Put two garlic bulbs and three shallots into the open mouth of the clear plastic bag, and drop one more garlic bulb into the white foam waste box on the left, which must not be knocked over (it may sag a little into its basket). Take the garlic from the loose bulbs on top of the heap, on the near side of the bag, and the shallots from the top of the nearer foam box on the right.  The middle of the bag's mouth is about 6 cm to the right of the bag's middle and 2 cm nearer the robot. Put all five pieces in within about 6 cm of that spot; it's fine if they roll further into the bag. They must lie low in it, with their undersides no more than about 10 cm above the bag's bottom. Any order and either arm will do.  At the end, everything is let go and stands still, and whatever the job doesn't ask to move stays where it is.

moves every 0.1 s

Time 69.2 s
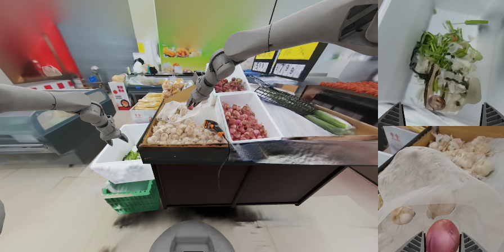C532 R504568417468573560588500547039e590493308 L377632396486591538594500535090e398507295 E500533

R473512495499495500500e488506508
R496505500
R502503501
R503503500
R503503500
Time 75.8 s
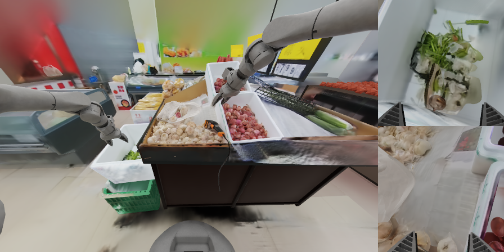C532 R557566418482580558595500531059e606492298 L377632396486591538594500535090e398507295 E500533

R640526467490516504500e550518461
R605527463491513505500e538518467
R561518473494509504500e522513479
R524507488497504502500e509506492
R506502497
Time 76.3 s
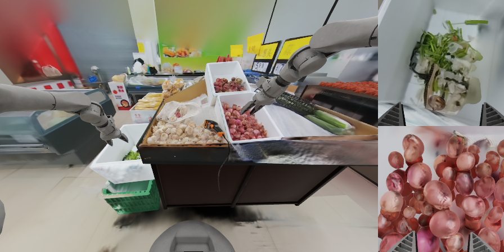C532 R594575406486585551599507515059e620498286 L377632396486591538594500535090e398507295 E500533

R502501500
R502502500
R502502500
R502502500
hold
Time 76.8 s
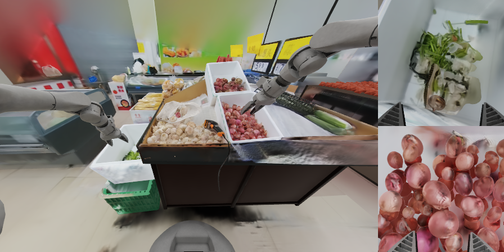C532 R594575406486585551599507515059e620499286 L377632396486591538594500535090e398507295 E500533

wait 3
R500505504
R499510507
R499512509
R499512509
R498513509
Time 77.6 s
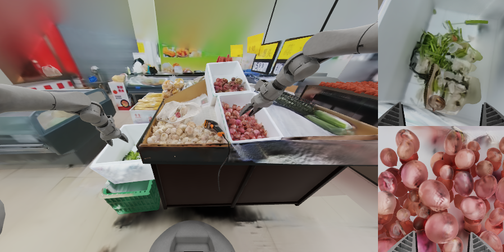C532 R594581409486585550599507515059e619500289 L377632396486591538594500535090e398507295 E500533

R497513509
R498509507
R499508507
R498509508
R498509507
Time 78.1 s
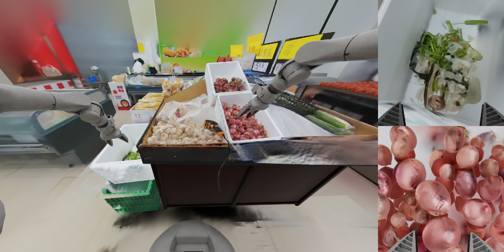C532 R593586412486585550599507514059e618502292 L377632396486591538594500535090e398507295 E500533

R498507506
R499505505
R499504504
R499502503501500500495
R500500502501500500495
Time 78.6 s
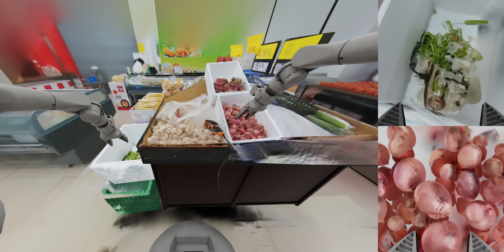C532 R593588413486585550599507515056e617503293 L377632396486591538594500535090e398507295 E500533

R500500501501500500492
R501500501500500500492
R501499501500500500492
R500500500500500500492
R500501500500500500492
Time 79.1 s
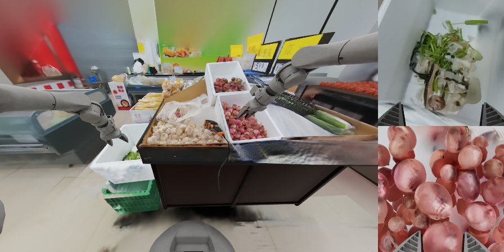C532 R592588414486585551599507515046e618503293 L377632396486591538594500535090e398507295 E500533

R501500500500500500495
R501500500500500500495
R500497500500500500506
R500494500
R500489500
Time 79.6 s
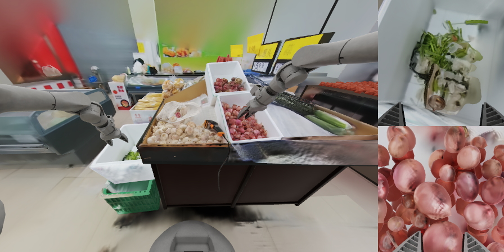C532 R593587413486585551599507515046e617503293 L377632396486591538594500535090e398507295 E500533

R499485501
R498486501
R498487499
R497485496
R497483496
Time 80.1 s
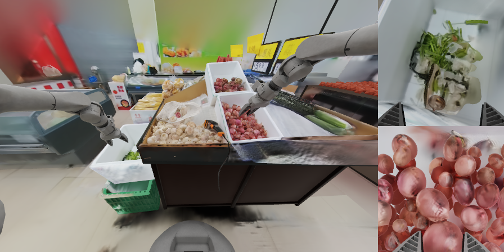C532 R594581413487585551599507515046e617501292 L377632396486591538594500535090e398507295 E500533

R497483496
R497483495
R497483495
R497485496
R497485496
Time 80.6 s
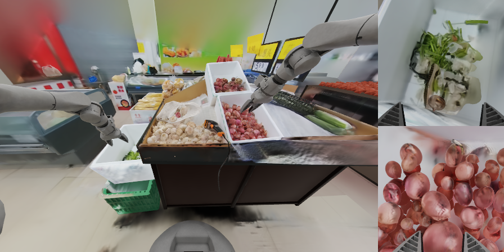C532 R594574410487585551599507515046e617498290 L377632396486591538594500535090e398507295 E500533

R497484495
R497483495
R498483496
R498483496
R497483496
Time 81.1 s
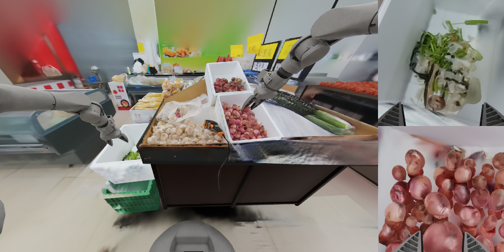C532 R594567408487585551599506514046e617495289 L377632396486591538594500535090e398507295 E500533

R496485496
R496485496
R496484495
R496482495
R497482495
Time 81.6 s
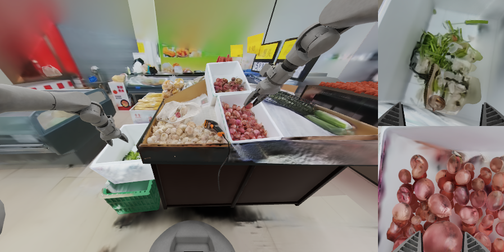C532 R594561406487585550599506514046e616493288 L377632396486591538594500535090e398507295 E500533

R497483496e495486495
R496483495e495485494
R496482498
R496489499
R498497499
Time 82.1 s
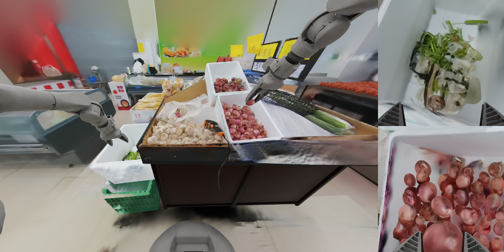C532 R593555404487585551599507515046e615488286 L377632396486591538594500535090e398507295 E500533

R498499499
R498499499
R498499499
R498499499
R498499500
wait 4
R487501510502498499500e495500506
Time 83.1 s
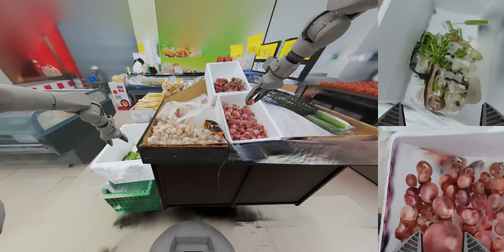C532 R592554404486585551599507515046e613488287 L377632396486591538594500535090e398507295 E500533

R451504534506491496500e482500522
R400512558510481495500e465505541
R354528559511473496500e451514554
R403527532506483498500e468513535
R395534516504482501500e468518531
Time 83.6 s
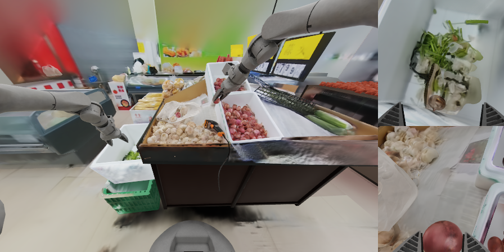C532 R543560425473577557590499544046e599491303 L377632396486591538594500535090e398507295 E500533

R369533511506478504500e461523533
R385532499504481504500e467521527
R451520496501492501500e485511512
R489507499
hold
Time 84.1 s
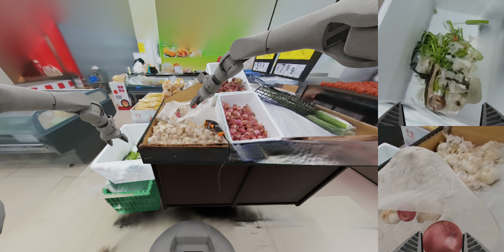C532 R510569426459574554579500561046e588497311 L377632396486591538594500535090e398507295 E500533

hold
hold
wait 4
R498504504
R496508507
R494511508
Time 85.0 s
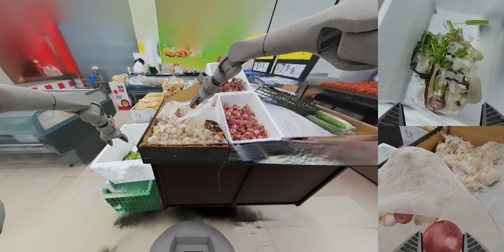C532 R509571428459573554580500561046e587499312 L377632396486591538594500535090e398507295 E500533

R494512508
R494512508
R495510507
R495510507
R494511508
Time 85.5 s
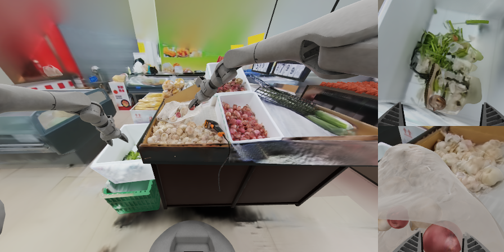C532 R507576432459573554580500561046e583503315 L377632396486591538594500535090e398507295 E500533

R494512508
R494512508
R494512508
R495511506
R497512503
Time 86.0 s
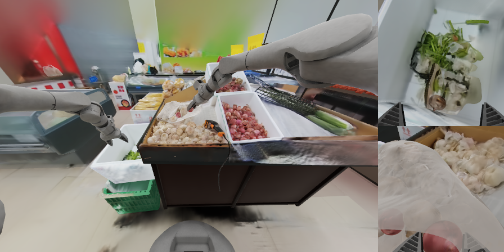C532 R504581436459573554579500561046e579508318 L377632396486591538594500535090e398507295 E500533

R499513501
R501509500500500500514
R501504500500500500514
R502501500500500500510
R502502500
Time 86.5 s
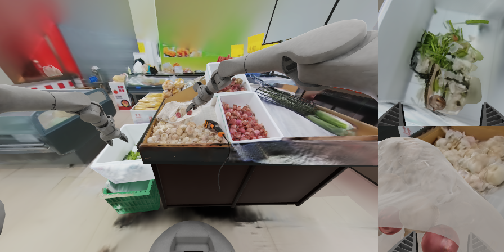C532 R504583436458573554579500561058e579510318 L377632396486591538594500535090e398507295 E500533

R502502500
R502502499
R501501499
R503495497
R505490495
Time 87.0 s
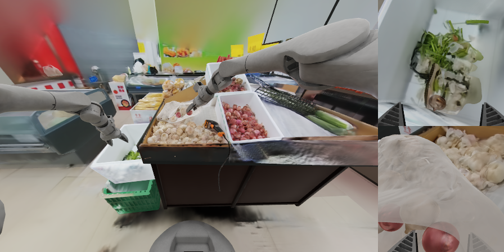C532 R505583435458573554579500561058e580509318 L377632396486591538594500535090e398507295 E500533

R506486494
R506486493
R506487493
R503486493499501500496
R501486493
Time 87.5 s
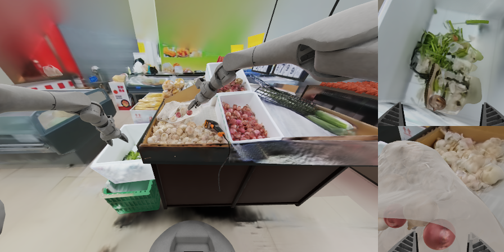C532 R507578433459573554579500561058e583504316 L377632396486591538594500535090e398507295 E500533

R500485493
R499484492
R499484492
R499484492
R499486493
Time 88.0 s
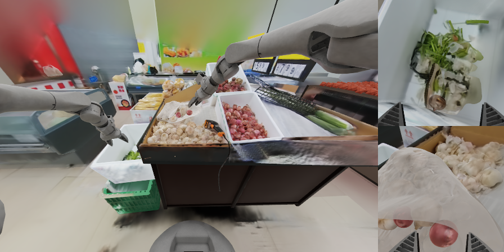C532 R507571429459574554580500561055e585500313 L377632396486591538594500535090e398507295 E500533

R498486493
R499485492
R499484492
R499484492
R498485492
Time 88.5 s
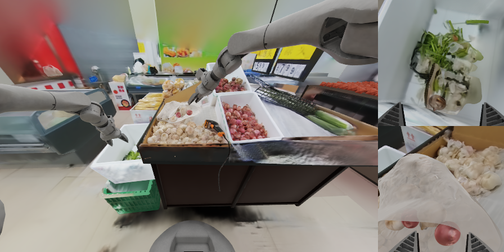C532 R507564426459574554580500561055e586496311 L377632396486591538594500535090e398507295 E500533

R499484492
R499486493
R499486493
R499486492
R499484492
